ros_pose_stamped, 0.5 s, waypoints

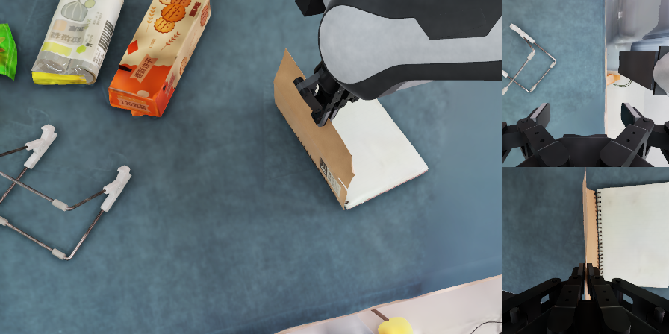R 470 -173 155, -6 21 -98, 18 -96 -22, 4. L 320 250 287, -5 1 -100, -100 1 5, 85. Camera 95 15 834, 42 -10 -90, -23 -97 0
right_pose: {position: {x: 0.4703, y: -0.1734, z: 0.1551}, orientation: {x: -0.989, y: -0.094, z: 0.019, w: 0.110}}
right_gripper: {position: 0.0038}
left_pose: {position: {x: 0.3199, y: 0.2500, z: 0.2866}, orientation: {x: 0.705, y: -0.709, z: -0.020, w: 0.016}}
left_gripper: {position: 0.0849}

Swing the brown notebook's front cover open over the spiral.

right_pose: {position: {x: 0.4511, y: -0.1384, z: 0.1339}, orientation: {x: -0.995, y: -0.080, z: -0.003, w: -0.051}}
right_gripper: {position: 0.0000}
